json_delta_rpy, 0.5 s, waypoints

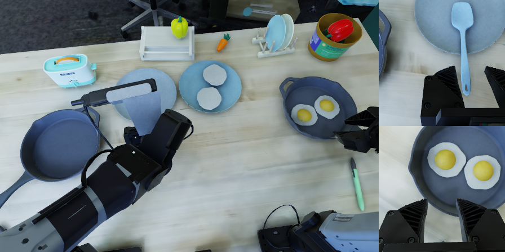R 256 -414 94, 53 32 -78, 55 -83 3, 45. L 329 93 90, 73 11 -67, 14 -99 -1, 47. Camera 58 25 655, 41 -5 -91, -13 -99 0

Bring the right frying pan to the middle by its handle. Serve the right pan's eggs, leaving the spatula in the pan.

{"right": {"position": {"x": -22.0, "y": -86.8, "z": -11.8}, "rotation": {"roll": 3.7, "pitch": -0.9, "yaw": 6.5}, "grip": 0.49}, "left": {"position": {"x": -1.5, "y": -0.1, "z": -2.8}, "rotation": {"roll": 0.5, "pitch": 0.5, "yaw": -0.6}, "grip": 0.49}}
